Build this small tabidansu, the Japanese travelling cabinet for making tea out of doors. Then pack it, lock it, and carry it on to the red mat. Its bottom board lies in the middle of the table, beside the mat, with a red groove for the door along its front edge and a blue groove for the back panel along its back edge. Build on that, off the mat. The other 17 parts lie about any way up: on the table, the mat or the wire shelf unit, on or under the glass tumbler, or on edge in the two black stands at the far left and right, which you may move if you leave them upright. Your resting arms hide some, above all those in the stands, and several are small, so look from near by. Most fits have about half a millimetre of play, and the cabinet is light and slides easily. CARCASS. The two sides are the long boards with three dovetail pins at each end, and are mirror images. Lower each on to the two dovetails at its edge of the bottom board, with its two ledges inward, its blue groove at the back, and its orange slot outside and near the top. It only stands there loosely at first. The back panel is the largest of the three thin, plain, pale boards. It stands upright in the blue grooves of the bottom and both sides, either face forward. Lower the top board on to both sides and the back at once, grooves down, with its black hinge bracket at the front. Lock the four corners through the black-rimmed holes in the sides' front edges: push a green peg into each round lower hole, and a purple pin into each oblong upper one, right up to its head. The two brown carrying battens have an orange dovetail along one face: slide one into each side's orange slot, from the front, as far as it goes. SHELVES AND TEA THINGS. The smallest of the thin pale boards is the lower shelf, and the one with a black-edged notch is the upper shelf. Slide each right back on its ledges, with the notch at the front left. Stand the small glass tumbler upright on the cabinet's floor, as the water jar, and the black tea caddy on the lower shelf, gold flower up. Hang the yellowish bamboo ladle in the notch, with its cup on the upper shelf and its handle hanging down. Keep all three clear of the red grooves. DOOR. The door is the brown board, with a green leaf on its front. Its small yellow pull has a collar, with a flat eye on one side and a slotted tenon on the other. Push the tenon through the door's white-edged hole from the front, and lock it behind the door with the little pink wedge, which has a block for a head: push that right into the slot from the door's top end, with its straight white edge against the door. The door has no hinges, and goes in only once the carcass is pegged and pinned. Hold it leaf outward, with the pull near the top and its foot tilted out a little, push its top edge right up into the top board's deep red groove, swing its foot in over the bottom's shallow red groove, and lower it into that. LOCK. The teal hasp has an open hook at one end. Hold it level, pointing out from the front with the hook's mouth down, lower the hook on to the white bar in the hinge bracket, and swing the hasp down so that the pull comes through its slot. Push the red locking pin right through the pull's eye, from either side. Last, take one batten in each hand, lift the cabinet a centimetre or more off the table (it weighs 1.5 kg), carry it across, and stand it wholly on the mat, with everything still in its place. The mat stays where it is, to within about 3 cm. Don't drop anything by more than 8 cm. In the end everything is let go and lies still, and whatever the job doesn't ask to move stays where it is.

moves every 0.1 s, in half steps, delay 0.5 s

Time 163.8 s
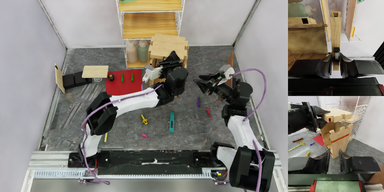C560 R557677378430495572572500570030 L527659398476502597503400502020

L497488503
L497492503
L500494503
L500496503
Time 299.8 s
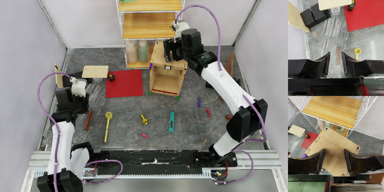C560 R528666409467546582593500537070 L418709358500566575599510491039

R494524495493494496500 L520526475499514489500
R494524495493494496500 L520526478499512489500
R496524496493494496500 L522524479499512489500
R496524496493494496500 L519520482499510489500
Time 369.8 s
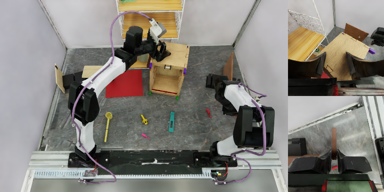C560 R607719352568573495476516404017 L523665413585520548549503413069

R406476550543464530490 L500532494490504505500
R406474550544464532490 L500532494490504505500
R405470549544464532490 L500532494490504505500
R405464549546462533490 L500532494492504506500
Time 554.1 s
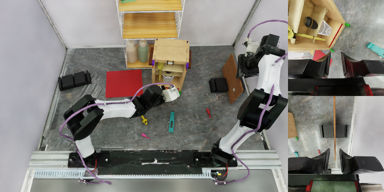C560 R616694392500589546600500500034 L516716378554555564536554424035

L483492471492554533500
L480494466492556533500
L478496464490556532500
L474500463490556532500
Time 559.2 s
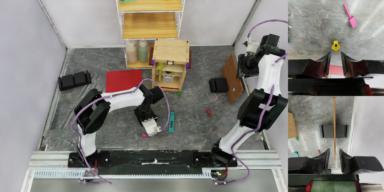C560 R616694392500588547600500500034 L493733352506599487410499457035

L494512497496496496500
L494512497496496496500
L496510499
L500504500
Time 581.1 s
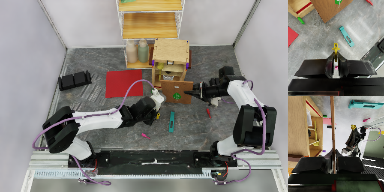C560 R544697369420557519483509402006 L512717348551570550575492434008

R481482480484498526494 L528404526530456484492
R485482484488498522494 L532408524530464482492
R487480491494498519494 L536406519530468479492
R491482492495498514494 L529416518529472480492
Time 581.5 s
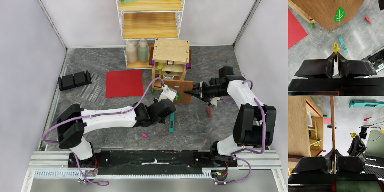C560 R544697370420556519483508402006 L520705348534567566589501454008

R494488495496498510494 L531418520527474479492
R496492496 L531426517526478478492
R499496499 L526434516523480478492
L525438514522484479492
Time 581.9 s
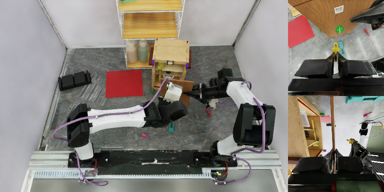C560 R543696368416551516482501402006 L523696349523560577594506467008

L528440514520486478492
L526442513519488479492
L527444511517488478492
L527446511517488478492
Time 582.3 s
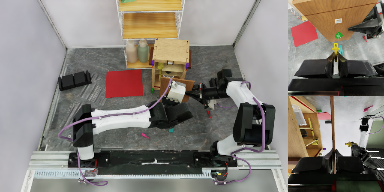C560 R542695367413547514483498402006 L525690350517553583597508475008

L529446510517488478492
L526452510516490477492
L523456510515492478492
L520462510512494478492
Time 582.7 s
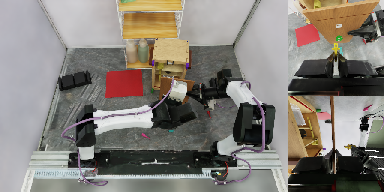C560 R542695367413547514483497402006 L525687351514550586597509479008

L522462509512494478492
L522462509512494478492
L522462509512494478492
L523464507510496480492
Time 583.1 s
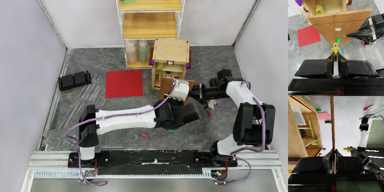C560 R542695367413547514483498402006 L526685351512547587598509481008

L522470506508496480492
L519478503505498483492
L513486504502498489492
L507492501501500493492
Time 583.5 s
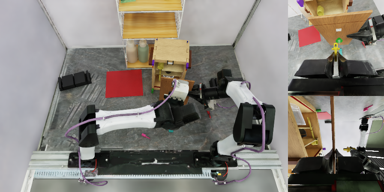C560 R542695367413547514483498401006 L526684351512546588598509483008

L503496500
hold
hold
L496504499
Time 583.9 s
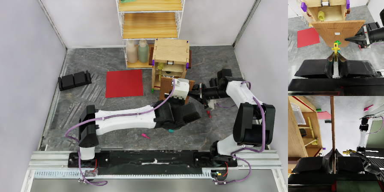C560 R542694367413547514483499401006 L529681352513542590599502485008

L496504499
L496504499
L496504499
L496504499
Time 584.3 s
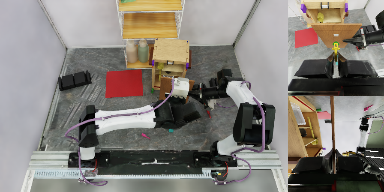C560 R542694367413547514483499401006 L530680352514541590599499485008

L496504499
L496504499
L497502497
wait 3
L500498503
L502500510
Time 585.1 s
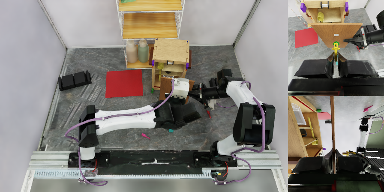C560 R542694367413548514483499401006 L529680352514541590599500485008

L504502517
L505504524
L509504519
L508506524
L508508526
L510508528
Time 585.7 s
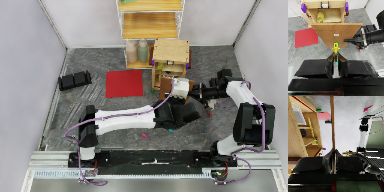C560 R542694367413548514483499401006 L529680352514541590599500484008

L511510529497502497492
L513512528
L512512522
L509512517
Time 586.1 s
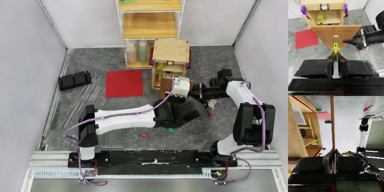C560 R542694367413548514483499401006 L530679354515540590599500484008

L508514512
L508514512
L506514511
L506512511
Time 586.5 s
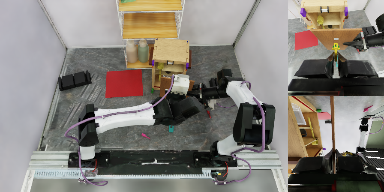C560 R542694367413548514483499401006 L530679357515540590599499484008

L505512507
L506512503
L504512501
L503512500
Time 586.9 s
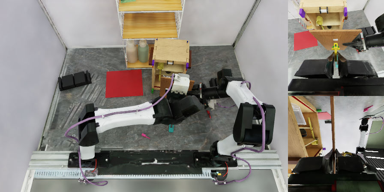C560 R542694367413548514483499401006 L530679357516541590599499483008

L503510500
L500504500
hold
hold
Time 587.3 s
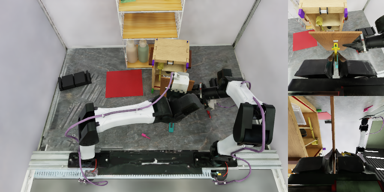C560 R542694367413548514483499401006 L531679358516541590599498483008

hold
L499498501
hold
L499498504
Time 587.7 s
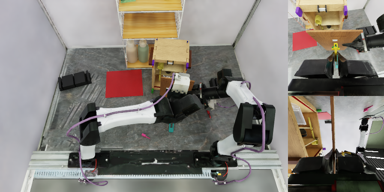C560 R542694367413548514483499401006 L531681358516541590599499483008

L497500506
L499500507
L499500507
L500500506
L500500506499500501492
L502502504
L503502506
L503500506
L502496504
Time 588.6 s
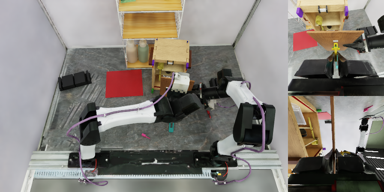C560 R542694367413548514483499401006 L531681359515541590599500483008

L502494504
L502492504
L503492506
L503492506
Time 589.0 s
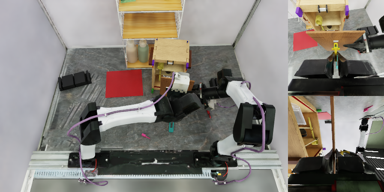C560 R542694367413548514483499401006 L531682360515542590599500484008

L504492504
L504492504
L506492503
L504492504
L504492504
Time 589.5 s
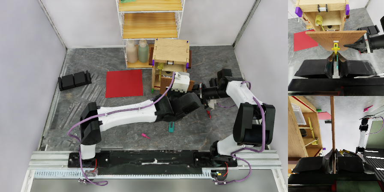C560 R542694367413548514483499401006 L530682360514542589599501484008

L502496504
L502498504
hold
hold
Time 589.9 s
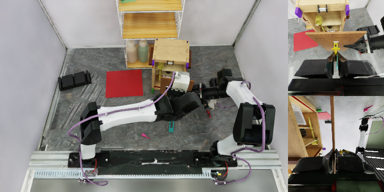C560 R542694367413548514483499401006 L531682361515542589599501483008

L503500503
L502500504
L502500504
L502500504
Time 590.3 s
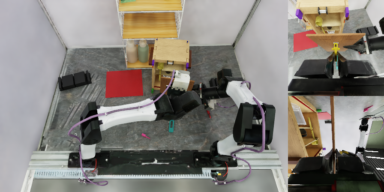C560 R542694367413548514483499401006 L531681361515542589599500483008

L502500504
L502500507
L502500507
L503500506
L502500507
L502500507
L502500507
L502500507
L500498506
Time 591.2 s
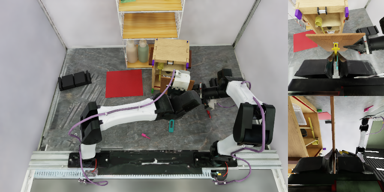C560 R542695368414548515483499402006 L531681361515543589599501483008

L500498506
L500498506
L500498506
L500498506
L500498506
L502498504
R498500496
R498500496
R498500496
R498500496
R498500496
R497500494
R497500494 L499498501
R497500494 L500498500
R497500497 L499498499
R498500496 L499496499
R497500497 L499496499
R497500497 L499496499
R497500497 L499496499
R497500497 L499496499
R498500496 L500496500
R497500497 L499496501
R497500497 L499496501
R497500497 L499496501
R497500497 L500496503
L500496503
L499496504
L500496506
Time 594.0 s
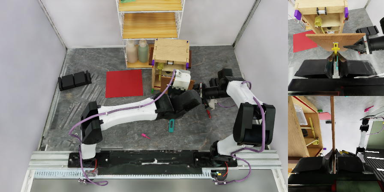C560 R542694368414548515482499402006 L532681362515543589598501483008

L500498506
L500496506
L500498506
L502498507
L502498507
L500498508
L500498506
L500498506
L502498507
L502498507
L500498506
R498502496 L500498506
L502498507
L500498506
L500498506
L502498507
L499498504
L499496501
R498502496 L499498499
R498502496 L498498496
L498496493
L497496492
L497496489
R498502496 L496496486
L496496483
L495496482
L495496482
L495496485
L495496485
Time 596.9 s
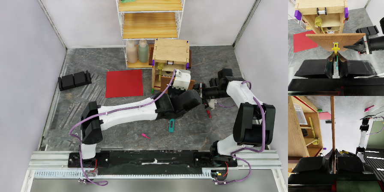C560 R542694368414548515482499402006 L532681362515543589599501483008

L495496485
L495496485
L496496486
L497496489
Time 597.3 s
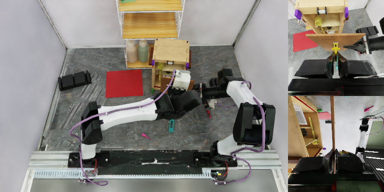C560 R542694368414548515483499402006 L531681361515543589599500483008

R503500503 L497496492
R503502506 L495496493
R503502506 L497498494
R503502506 L496498496
R506504505
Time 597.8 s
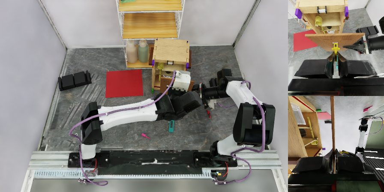C560 R542694367413548514484499401006 L531681361514542589599501484008

R507504507
R507504507
R506504508
R506504508
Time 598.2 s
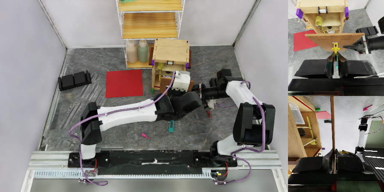C560 R541694367413547513484499401006 L531681360515542589599500484008

R505502507
R505502507
R503502506 L499504499
R503504506 L499506499
R502502504 L499506499
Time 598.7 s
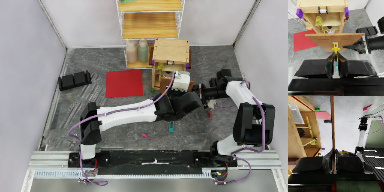C560 R541694366413547513484499401006 L531680360515542589599500484008

R502502504 L497506500
R503502503 L499506499
L499506499
L499504499
L497504500
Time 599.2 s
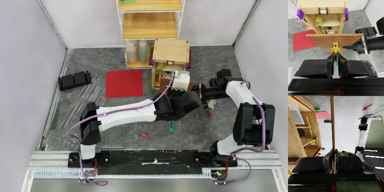C560 R541694367413547513484498401006 L531680360515542590599499484008

L497504500
L499504499
L499504499
L497504500
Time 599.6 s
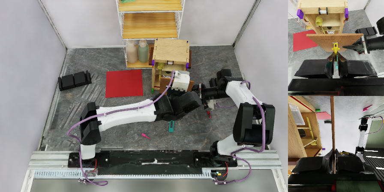C560 R541695367413548513484498401006 L531680360515542590599499484008

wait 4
L499500501
L500500503
hold
hold
L501500501
L502500504
L502500504
L502500504
L503500506
L503500506
L503500506
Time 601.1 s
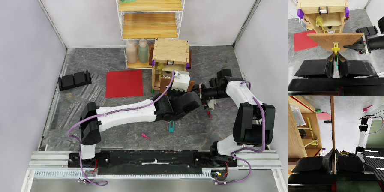C560 R541695367413548514483498401006 L531680360515542589599500483008

L505500507
L505500507
L505500507
L506500505
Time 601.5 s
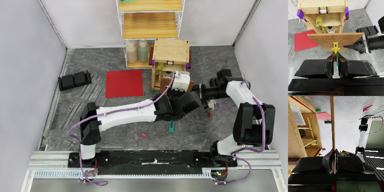C560 R541695367413548514483498401006 L530680360515542589599501483008

L507500504
L507500504
L507500504
L506500505
L507500507
L506500505
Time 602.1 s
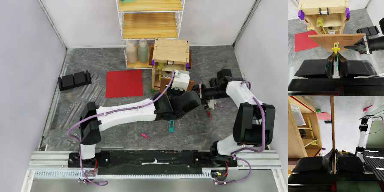C560 R542695367413548514483498401006 L530680361514542590599501484008

L506500505
L506502505
L507502504
L506502503
L503502503
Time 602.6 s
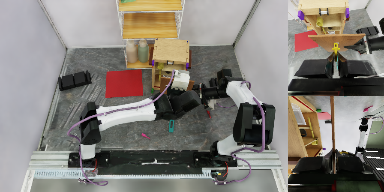C560 R542695367413548514483499401006 L530680361515542590599501483008

hold
hold
hold
hold
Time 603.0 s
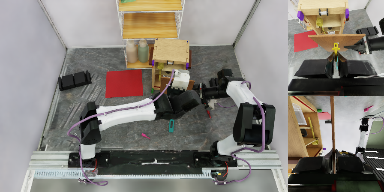C560 R542695368414548515483499402006 L531680361515542589599501483008

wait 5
L501500499
L501500496
L500500494
L500500492
L501502490
L499502489
L499502486
L498502485
L498502482
L498502479
L496504480
L496504480
L496502480
L496502483
L496502483
L494504486
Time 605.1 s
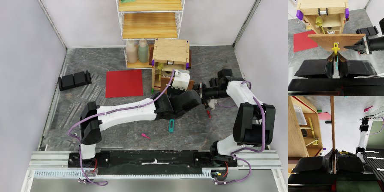C560 R542695367414548515482499402006 L531680361515542589599500483008

L491504489
R502500504 L492504490
R502500507 L491504492
R502500507 L493504493
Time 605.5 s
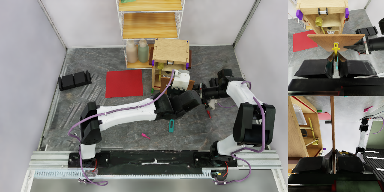C560 R542695367413548514483499401006 L531680361515542589599499484008

R502500507 L493502493
R503500506 L494502495
R503500506 L494502497
R503502506 L497498497
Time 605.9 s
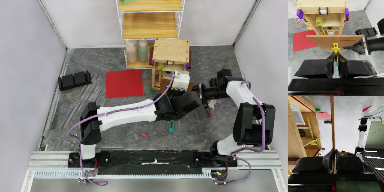C560 R542695366413548513484499401006 L531681361515541590599499485008

R503504503 L501494499
R503504503 L503490500
R503504500 L506490500
R503504500 L504490501
